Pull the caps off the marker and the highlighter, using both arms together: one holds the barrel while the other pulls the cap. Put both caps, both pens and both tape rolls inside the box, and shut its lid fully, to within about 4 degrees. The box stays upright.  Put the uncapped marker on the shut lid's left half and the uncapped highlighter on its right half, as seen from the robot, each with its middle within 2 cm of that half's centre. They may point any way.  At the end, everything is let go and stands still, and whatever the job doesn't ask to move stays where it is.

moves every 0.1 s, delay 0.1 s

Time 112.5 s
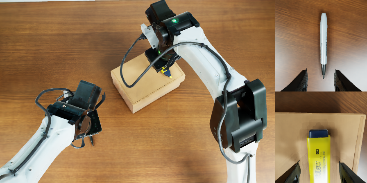C569 R520699353491599513585501553046 L464710304494599515595501531030

R515457508503501504500 L500519502
R519459508503501505500 L500517502
R530466508503500506500 L501516502
R535472504502499508500 L501517502
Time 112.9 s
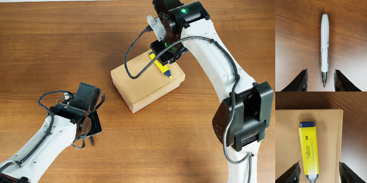C569 R524692354491599513586501551046 L463714304494599515595501531030

R537473500501498509500 L501517502
R538468498502497509500 L501516501
R535465499504496510500 L501516501
R530464499505495510500 L501515501
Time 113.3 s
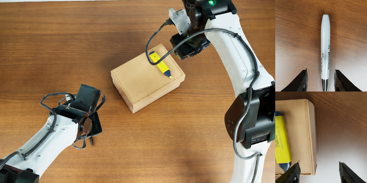C569 R538689357486598512588506548046 L463719305494599515595501531030

R521467498505495509500 L501512501
R516468498505495508500 L501511501
R512468499506495507500 L502511502
R512466501507496507500 L502511501
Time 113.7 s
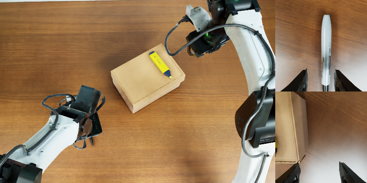C569 R547687357481598510587512548046 L463721305494599515595501531030

R511466503507496506500 L501510501
R509467502507497506500 L501509501
R505470503507497505500 L502508501
R505476500505497505500 L503508502
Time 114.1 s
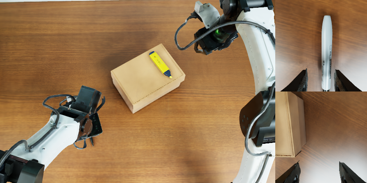C569 R551684358478597511586514549046 L463722305494599515595501531030

R506477499505497505500 L504508504
R507480498504497505500 L505508505500501500500
R507481498503497505500 L506507506
R504481498503497505500 L505505506
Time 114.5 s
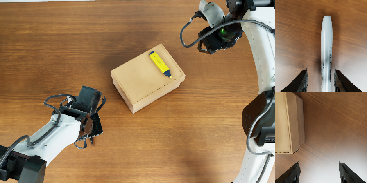C569 R554682358476597510585516550046 L463724305494599515595502531030

R501481500504497504500 L504505504
R499483501504497504500 L504503504
R499484500504498503500 L505503504
R499485501504498503500 L505503505
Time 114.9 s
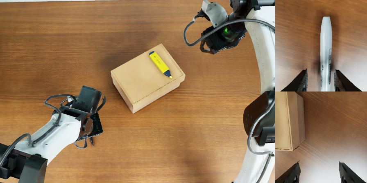C569 R555681357475596510585517551046 L463724306494599515595502531030

R499485500504498503500 L504503505
R499486500504499503500 L503502504
R500488500503499502500 L504500504
R500489499 L503499504
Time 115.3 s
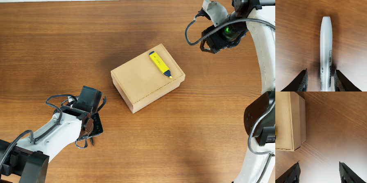C569 R554680357473596511584518552046 L463725306493599514595502531030

R500490500 L503499504
R500493499 L502499503
R500495500 L502499502
R500498499 L502499501
